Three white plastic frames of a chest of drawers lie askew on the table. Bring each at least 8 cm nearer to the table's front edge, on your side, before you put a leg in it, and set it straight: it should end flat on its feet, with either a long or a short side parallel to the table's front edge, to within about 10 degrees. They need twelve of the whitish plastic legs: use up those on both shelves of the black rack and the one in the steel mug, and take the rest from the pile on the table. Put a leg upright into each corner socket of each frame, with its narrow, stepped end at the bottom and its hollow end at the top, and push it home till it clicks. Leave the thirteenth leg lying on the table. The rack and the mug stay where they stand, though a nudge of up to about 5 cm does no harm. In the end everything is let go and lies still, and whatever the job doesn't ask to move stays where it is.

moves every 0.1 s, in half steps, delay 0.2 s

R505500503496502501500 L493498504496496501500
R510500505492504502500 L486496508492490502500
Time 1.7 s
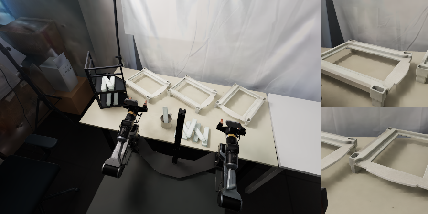C549 R611719412528523593596499472099 L462710449520511597598501480099

R523502514481510506500 L464490521484478502500
R536496523473516508500 L444480531480466502500
R557494538463522510500 L414476548482452501490
R571496550458526514500 L392474560486444502490
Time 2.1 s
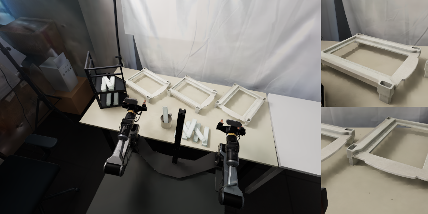C549 R613722413529532590595499469099 L458710451512518598599502488099

R585502565457526517500 L376474567496444501469
R594508575457526518500 L368472569506446500474
R606516586462524519500 L369472567515454502476
R614520592462524521500 L371472564520460503488
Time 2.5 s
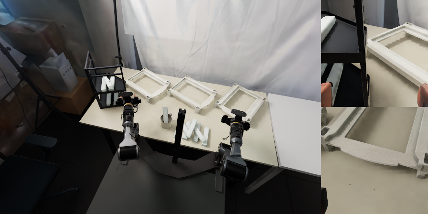C549 R624723421537557574590498456099 L440710459480529594598504520073

R621528594466522520494 L391472554521470502494
R623532594468522520494 L407472545520476503500
R625538593472520518495 L434476531518484503500
R625538595476518519500 L455480523514490504500
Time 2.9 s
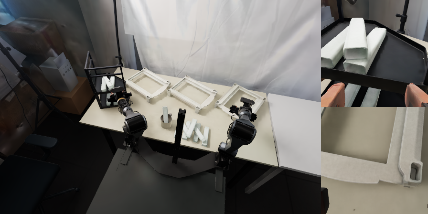C549 R642727436537576554583498445095 L420709468459524588591502542055

R622538592482518518500 L475482513509496504500
R619538589485516515500 L486484508507498502500
R603532575489512512500 L494484508507500502500
R588528560492510509500 L496486507
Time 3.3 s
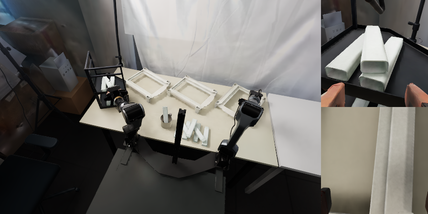C549 R662734453534585540577499437091 L413708471454520586588501547055

R561520539496508507500 L498486507
R543514525497506505500 L498488507
R524506512 L499490504
R514502504 L499494502
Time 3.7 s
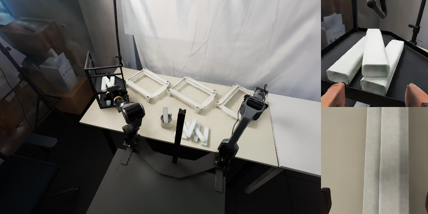C549 R674738463532588535574499433091 L413708471454519587588501547055

R508500498
R506500498
R506500498
R506500498
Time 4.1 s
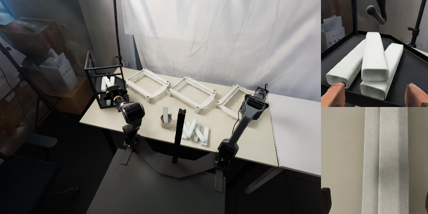C549 R677739465531589534573500432091 L413707472454518587588500547055

R506500498
R503500497
hold
hold
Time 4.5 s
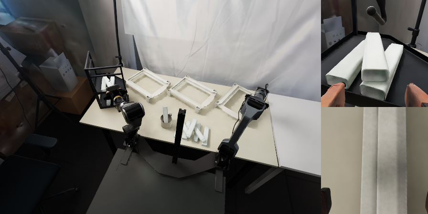C549 R677739464531589533573500432091 L413707472454518587588500547055

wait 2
R503510503495498504500 L495504510498498499500
R507518504490500509500 L491506519495498497500
R513536509480500518500 L480514539491496496500
R515550510474500524500 L472520554488496493500
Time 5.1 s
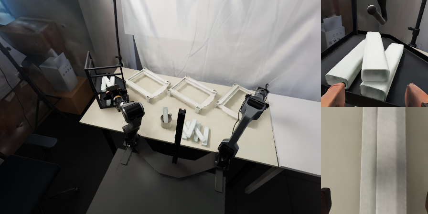C549 R678740465530590532573500432091 L412707473454518587588500547055

R515560510477500521500 L470526556486496494500
R510564507484500515500 L471524552488498495500
R508556506492500509500 L480520539491500496500
R506546507 L485516529493500496500
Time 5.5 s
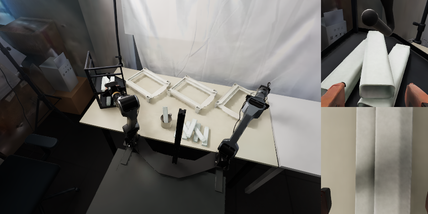C549 R680748467521596521573500432091 L407709481453524585587501549055

R506526505500500500460 L494512514495500497500
R506510507501500498460 L498510507
R506500507503500497460 L501508502
R504498505501500498460 L502506499
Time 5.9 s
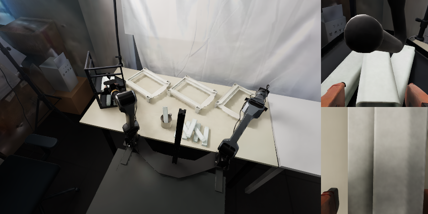C549 R681755467517597518573500432071 L405711486453526584587501549055

R504498505501500498460 L502504499
R504498505501500498460
R504498505 L502504499498500499460
R504498505 L502502499498500499460
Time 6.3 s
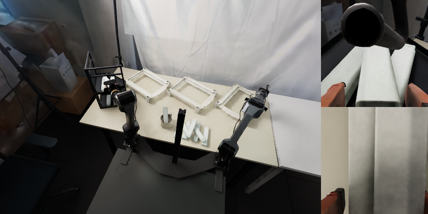C549 R681755467517597518573500432065 L405711486453527584587501549055

R504498505 L502502499498500499460
R503498503 L502500499500500500465
L502502499500500500465
L501502498500500500465
